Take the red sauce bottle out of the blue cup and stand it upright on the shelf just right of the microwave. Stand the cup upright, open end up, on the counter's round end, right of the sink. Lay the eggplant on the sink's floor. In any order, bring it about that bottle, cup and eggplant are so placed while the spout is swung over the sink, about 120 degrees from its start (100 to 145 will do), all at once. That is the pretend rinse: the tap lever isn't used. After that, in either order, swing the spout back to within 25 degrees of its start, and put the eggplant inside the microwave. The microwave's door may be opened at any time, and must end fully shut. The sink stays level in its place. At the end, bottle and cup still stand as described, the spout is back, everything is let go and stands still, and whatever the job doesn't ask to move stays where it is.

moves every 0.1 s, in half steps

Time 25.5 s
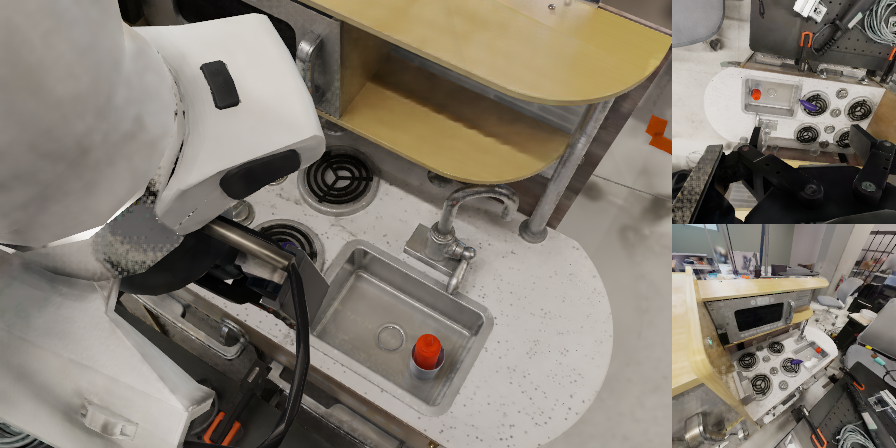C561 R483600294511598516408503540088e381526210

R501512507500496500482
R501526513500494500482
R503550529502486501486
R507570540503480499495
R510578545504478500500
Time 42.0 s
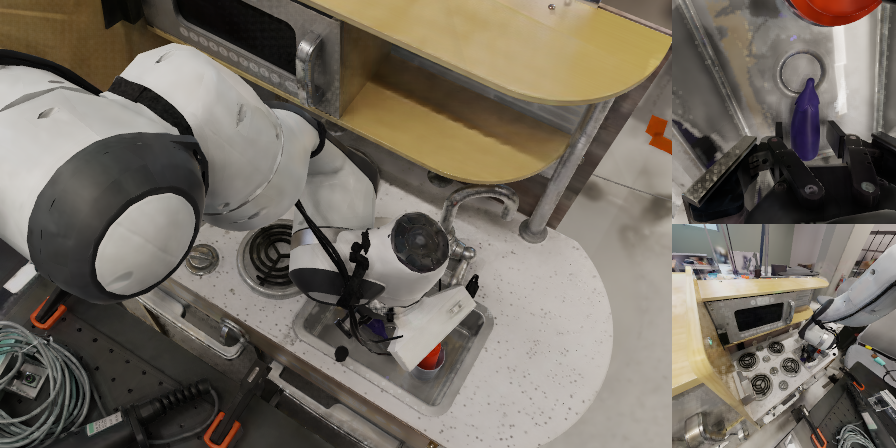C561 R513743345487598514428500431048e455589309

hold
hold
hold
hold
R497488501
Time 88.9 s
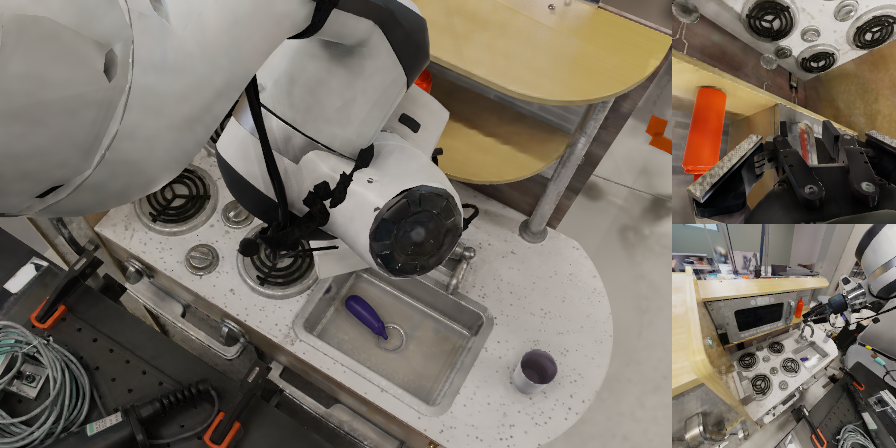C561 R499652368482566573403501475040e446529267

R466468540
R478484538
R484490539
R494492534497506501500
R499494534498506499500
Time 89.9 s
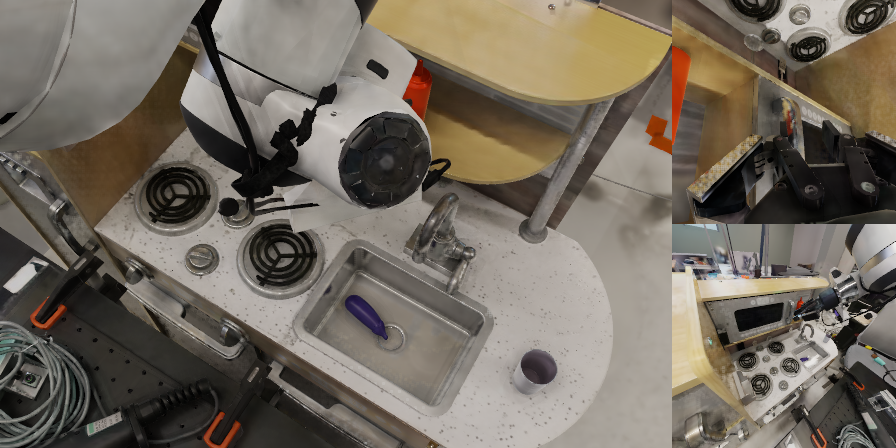C561 R491649377479566572404500472040e443528270

R506502533498508499500
R508502529498508499500
R510502523498508499500
R509500519497508501500
R510500517497508501500
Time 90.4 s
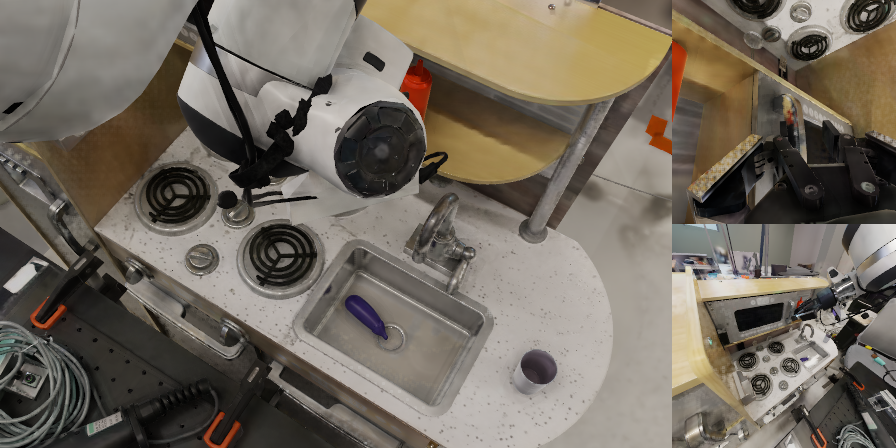C561 R491649378479566572404500472040e444529271

R511500515497508501500
R511500515498508499500
R509500515498506499500
R506502511
R504500506
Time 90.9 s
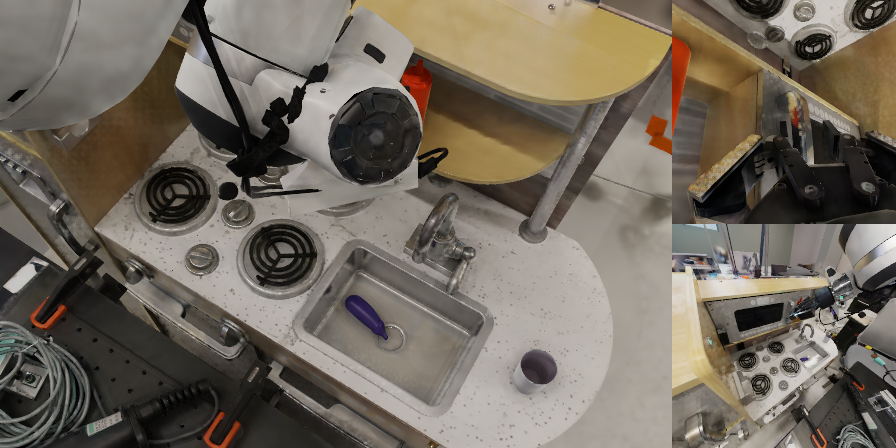C561 R492649380481567571403500474040e444529272

hold
hold
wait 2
R496500494
R492500488
R478500476500504500500
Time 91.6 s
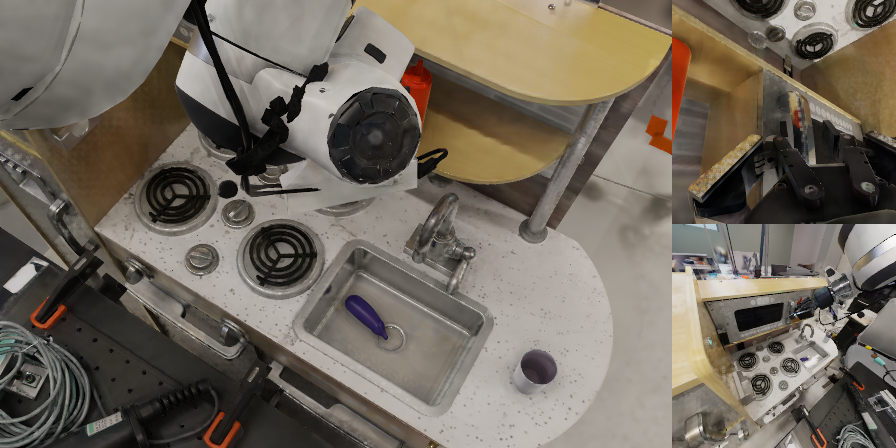C561 R492649381481567572403499476040e444529272

R462502461498506499500
R442500442497508497500
R424494428494508493500
R430490434494504493500
R420486431494502493500
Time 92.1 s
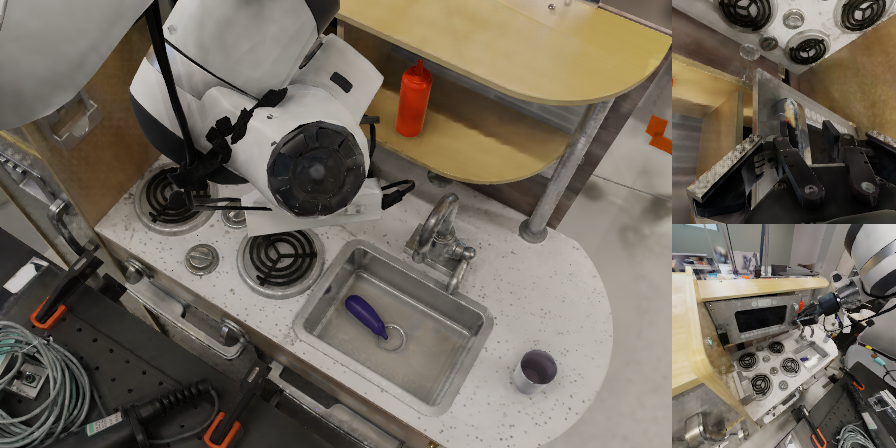C561 R485651374486568572401497484040e438526271

R415486428494504493500
R422488433494504493500
R416490431494506493500
R410488430492506493500
R419488439495504491500
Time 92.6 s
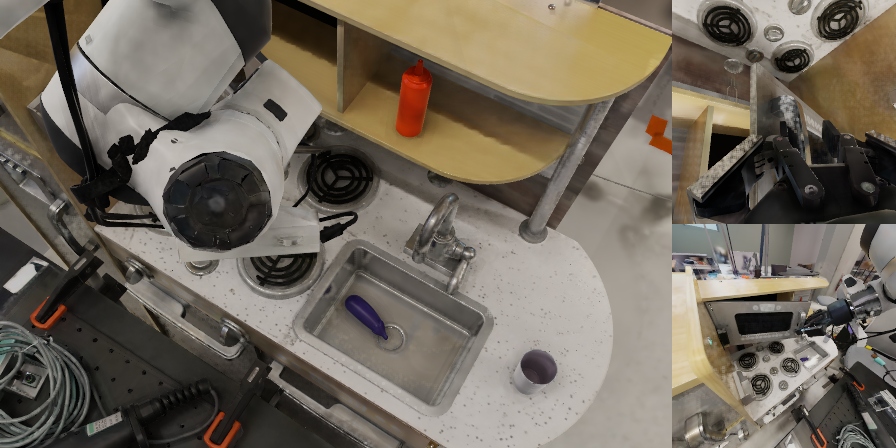C561 R473651366490570571401496490040e427520267

R413488438493504491500
R408488440495506491500
R415488448495504491500
R409488452495504491500
R406488455495504491500
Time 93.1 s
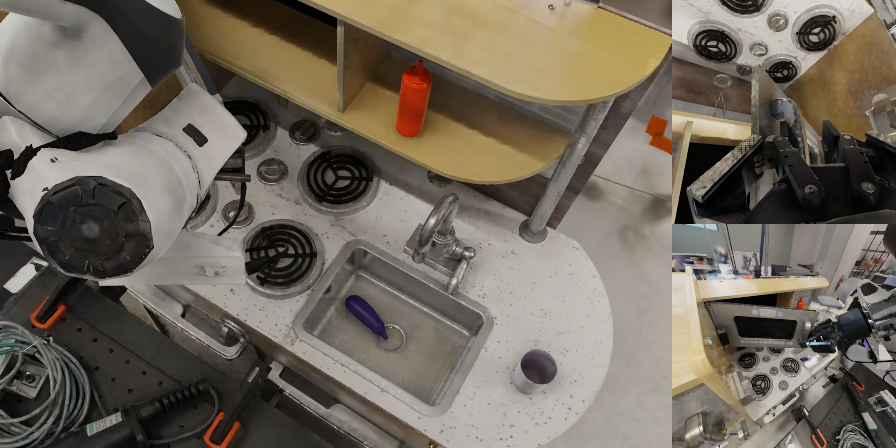C561 R459651358496573568400496498040e414517264

R415488461495504491500
R417488466497502492500
R426486474497500492500
R437486480499500493500
R448486485499500493500
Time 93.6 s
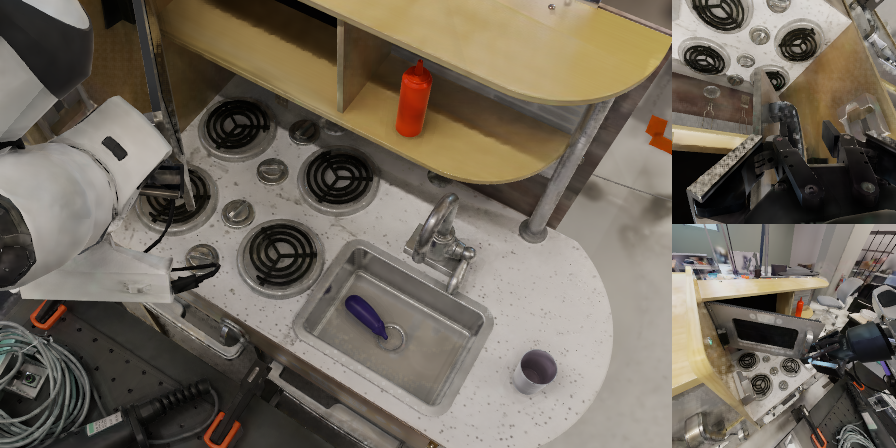C561 R446651354499575566400497502040e404515261

R458486487500500494500
R467486491500500494500
R473486491
R475486492
R477486493500500494500
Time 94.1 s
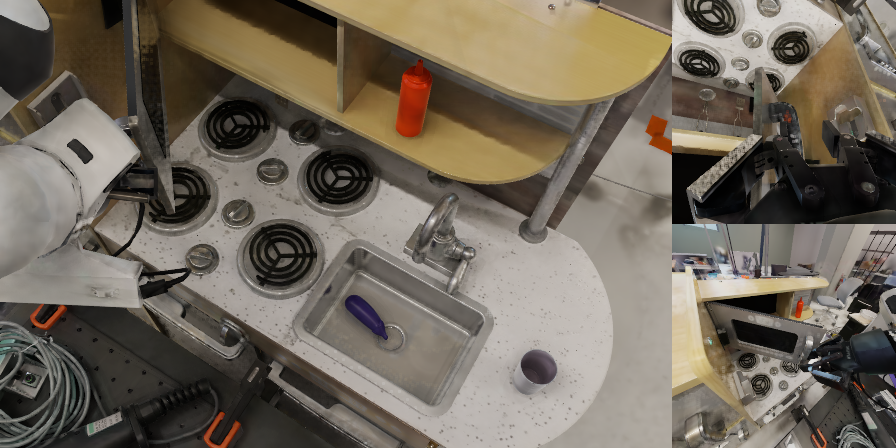C561 R441651353501576565400497504040e400515259

R475488492
R477488493
R483488493
R489488495
R493488495
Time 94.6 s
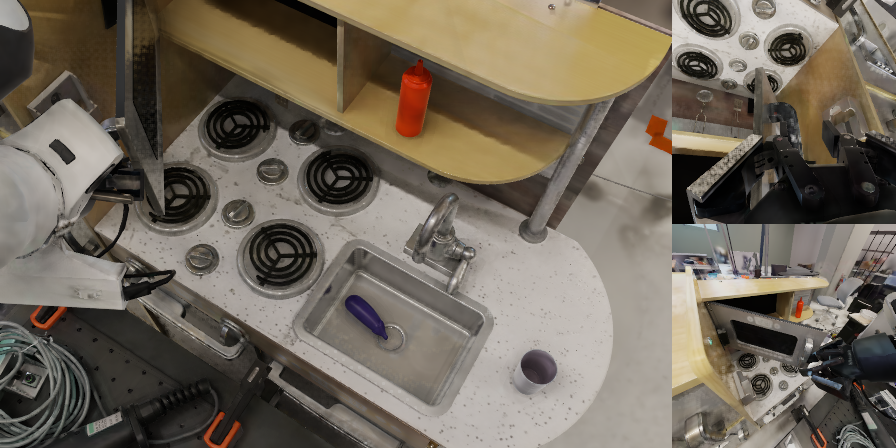C561 R439651352501576565400498505040e397515258

R495488496
R495488496
R495488496
R495488496
R497492497
R499494497
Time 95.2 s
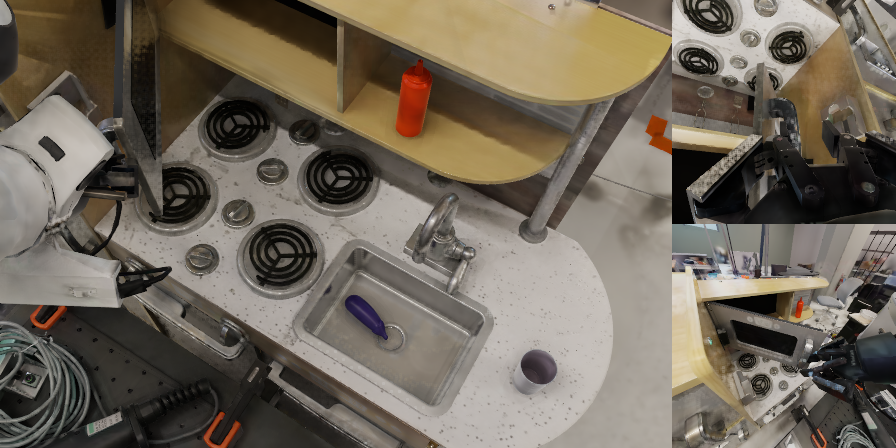C561 R438649352503576565400500504040e395515257

hold
hold
R501506498
R500506500
R500504500
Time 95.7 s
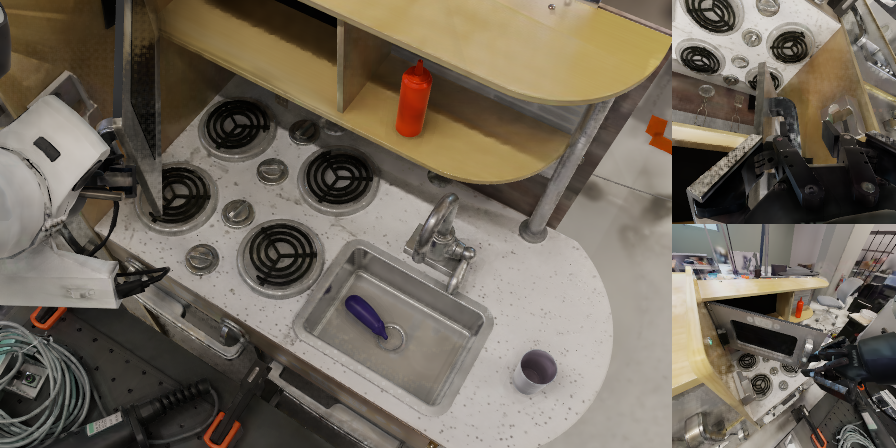C561 R438649351503576565400501504040e394515256

R501504503
R501504503
R501504503
R502504501
R502504501
R502502501
R504502491
R503500482
R505500457
R506498433
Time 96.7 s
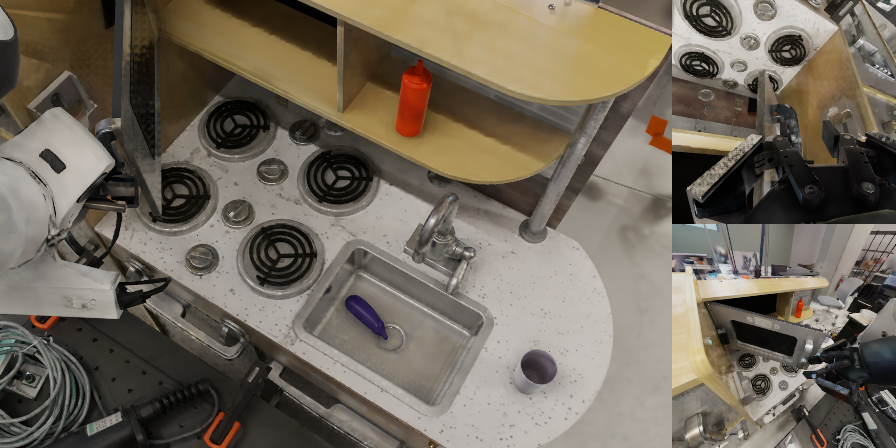C561 R438651349502576565400499505040e394515256

R530500428501496498500
R550498430502492496500
R572500452502490496500
R588508471501490498500
R595514485501488498500
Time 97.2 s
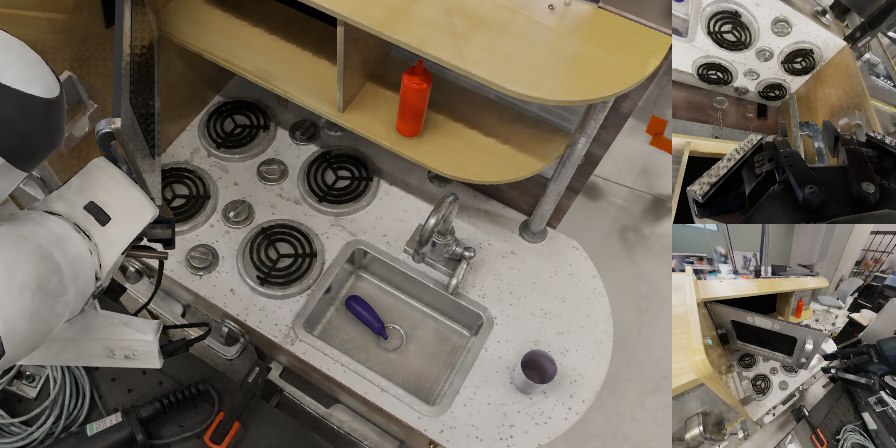C561 R449652339501575566400499502040e395515254

R571516495499488497500
R573526502499490497500
R576534505500490496500
R588540506502490496500
R574534504502490496500
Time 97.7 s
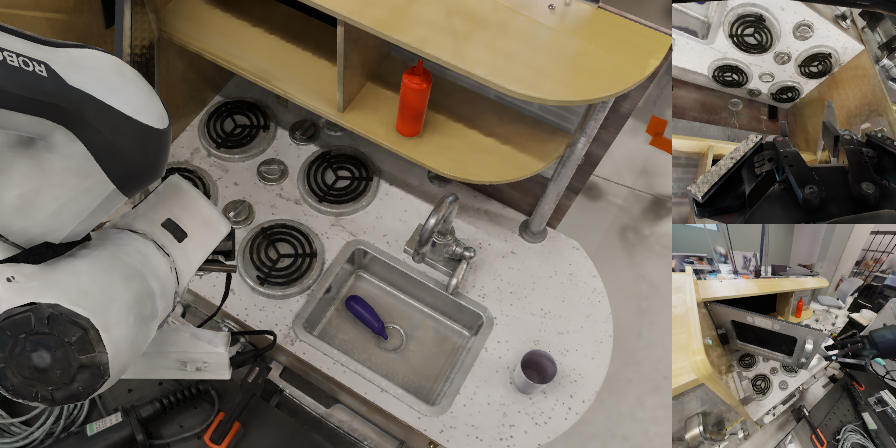C561 R462655338499574567400499501040e408515258

R576542503502492496500
R578548504502494496500
R586552505503494497500
R571544505502494496500
R576548505503496497500
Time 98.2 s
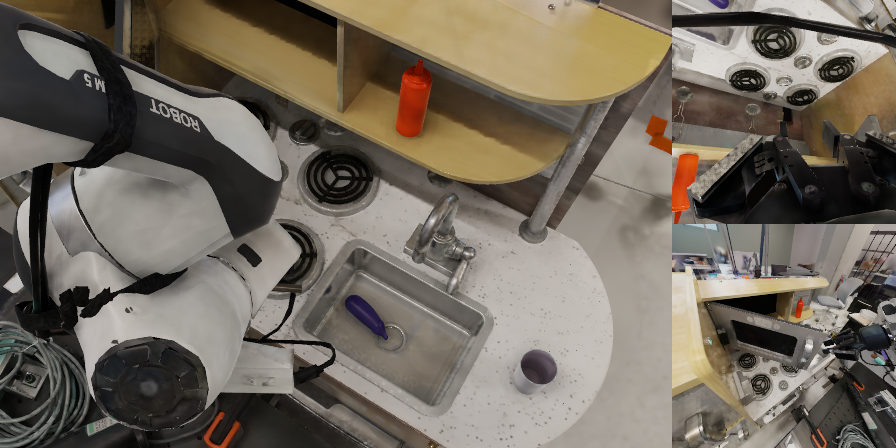C561 R475662337500573568400498502040e424518262

R578550506503496497500
R585554504503496497500
R569546505502494496500
R574548504502494494500
R576550503502496494500
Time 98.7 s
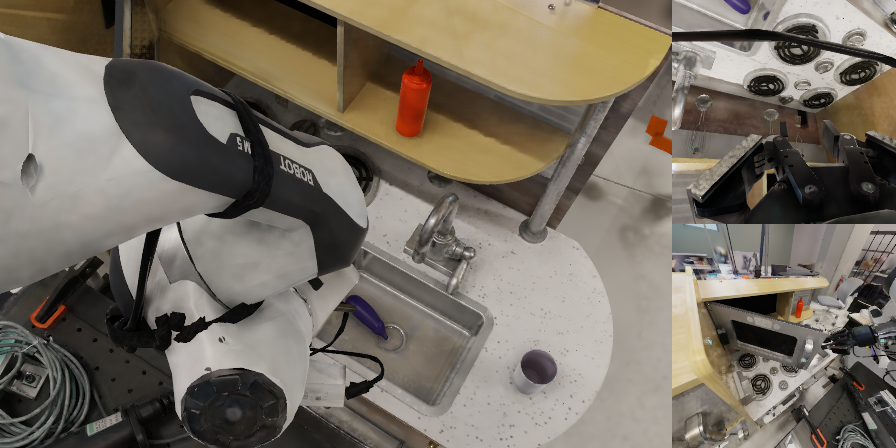C561 R488670337501571570400498504040e439524264

R585554504504496495500
R568546502502494494500
R572550504502494496500e565548520
R575552503503496497500e564552522
R585554504504496495500
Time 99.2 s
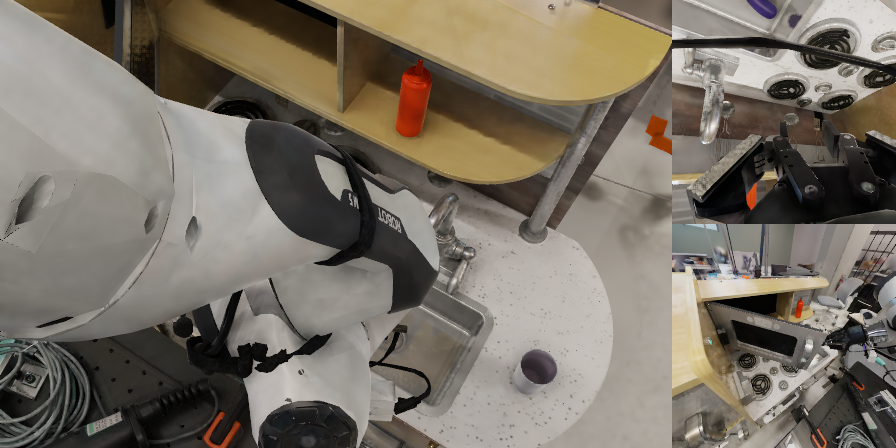C561 R501677336503569572400498507040e450531266

R565546505502494494500
R566550508500494496500
R571552507500494496500
R581556507502494496500
R566546508502496496500
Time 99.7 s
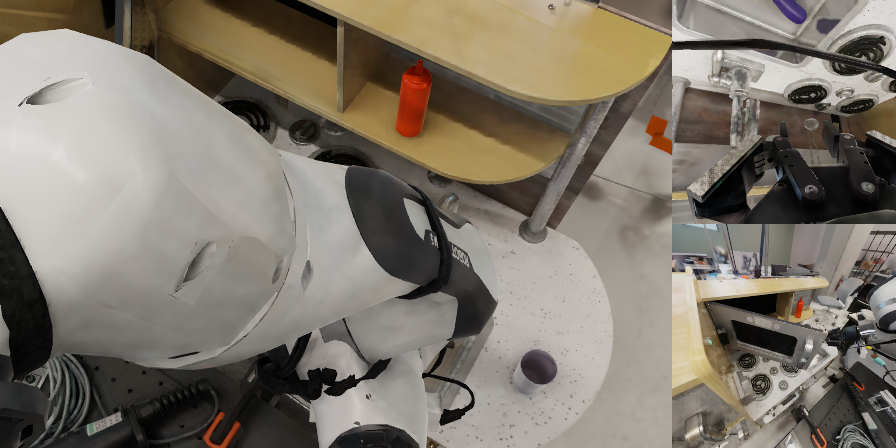C561 R514684336505567574400499508040e459540268

R569550511
R572552514501498498500
R567546517
R559544531503496499500e533558531
R546540541e526554537
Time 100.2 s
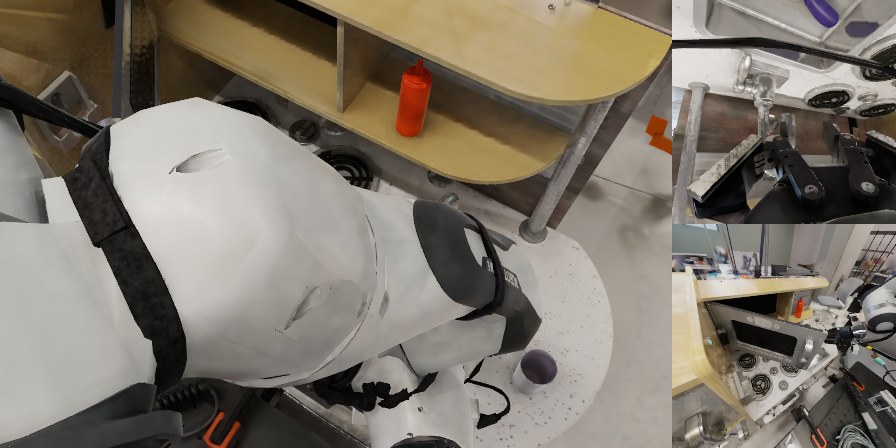C561 R525691337507565576400499510040e466549269

R533534540
R520526545
R511520546
R507514542
R504512536
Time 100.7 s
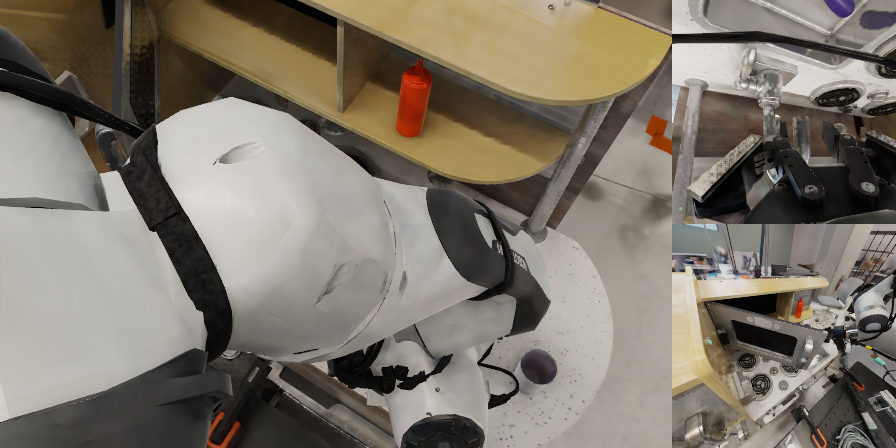C561 R529694344506564577400499508040e469554273

R505512530494498500500
R504512523494498500500
R504512521494500500500
R504514521492500499500
R505514524493500497500
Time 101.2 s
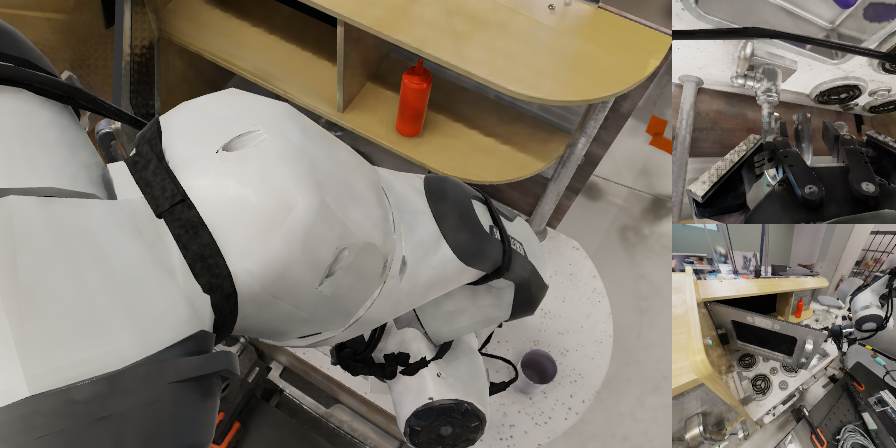C561 R529695347505563577400498508040e469555275

R504512521493500497500
R504512517493500497500
R504510512494500500500e493506523
R505510509494500500500e493506521
R505508509494500498500
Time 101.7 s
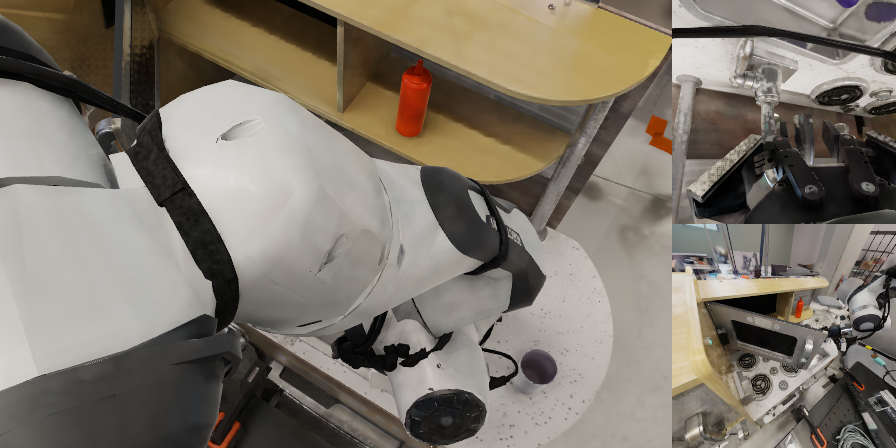C561 R529695349505564577400499508040e469556276

R503508508
R503506508
R503506503
R503504499
R503502497
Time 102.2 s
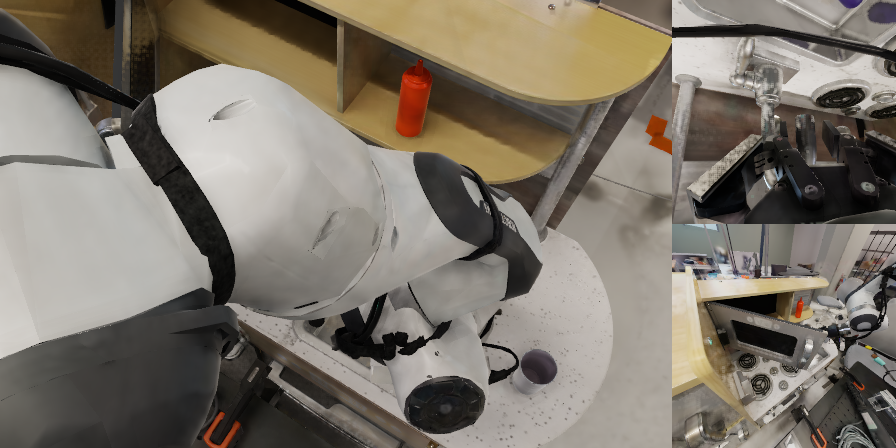C561 R529696350505565576400500507040e468557278

hold
hold
hold
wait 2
R509500495499498502500
R519500491500494500500
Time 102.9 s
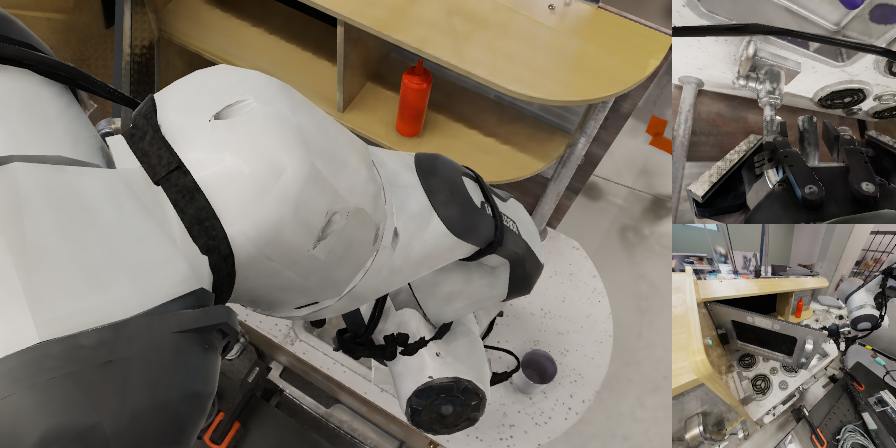C561 R530696350506566575400500508040e468557278

R540500482500488500500
R557500476500480500500
R571500484501476503500
R581500492503474503500
R582502510503474503493
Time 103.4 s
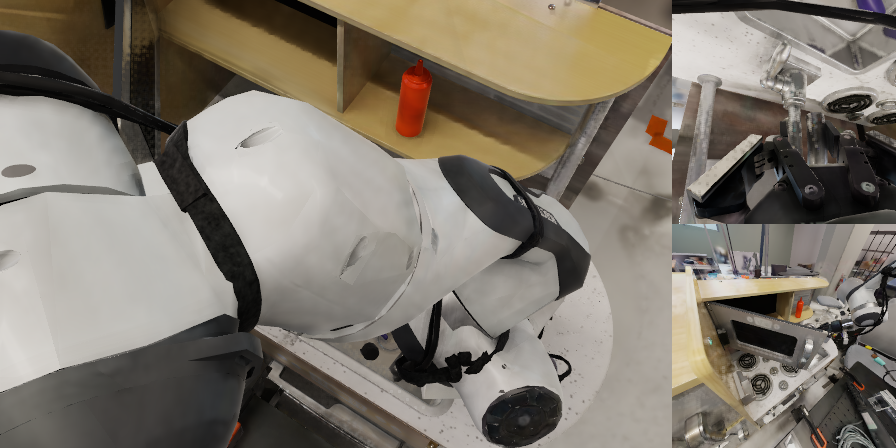C561 R542695346499567574400501498039e471562278

R580506522503474503493
R573510539503474503495
R569512548503474503500
R558514558501474503500
R548516561501474503500
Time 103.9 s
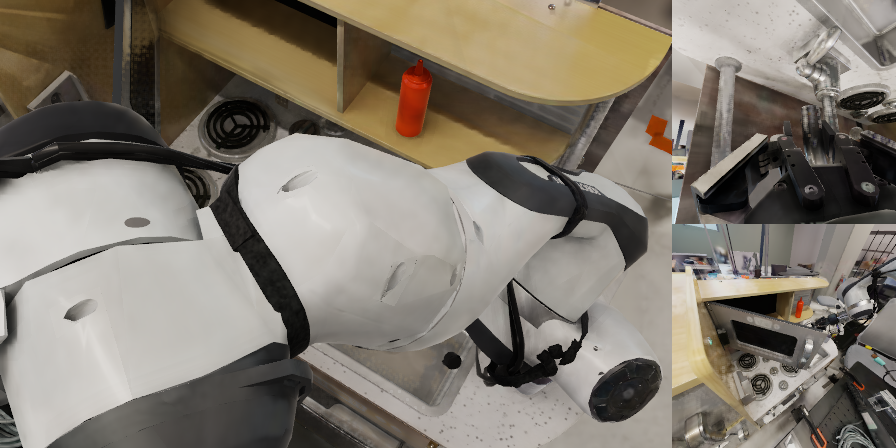C561 R555694353490566575401501486033e475574279

R533516550499478502500
R522516546499480502500
R515514538498482504500
R510512532498482504500
R507510525498484504500
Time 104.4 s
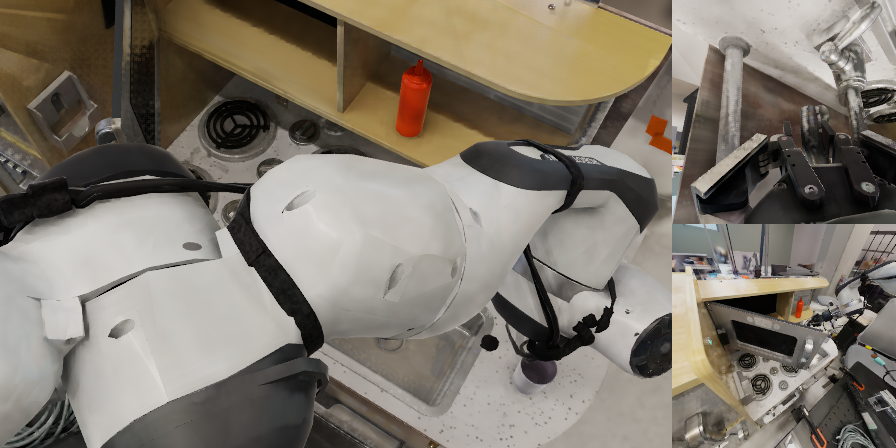C561 R559695362484565574403501477033e476585282

R505510519497486503500
R500510511497488503500
R499508508497490503500
R497506507497490503500
R496506509497488503500
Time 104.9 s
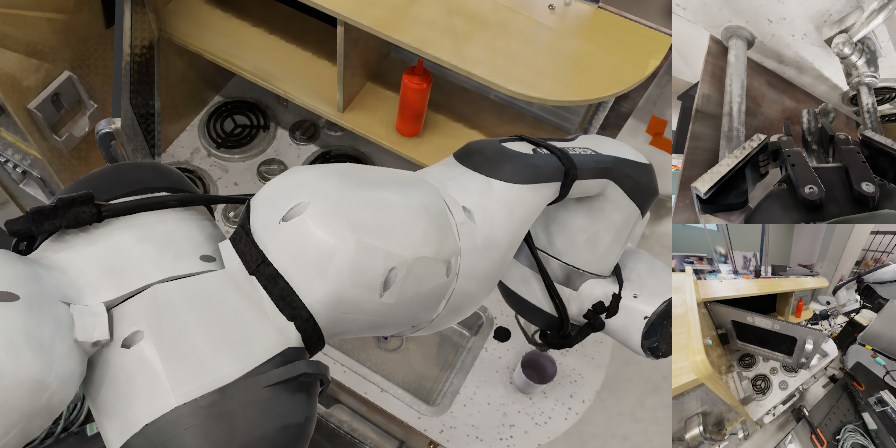C561 R560696366481565574403501474033e477591283

R496506509497488503500
R495506502497490503500
R494508498497492503500
R495506491497492503500
R494506489497492503500
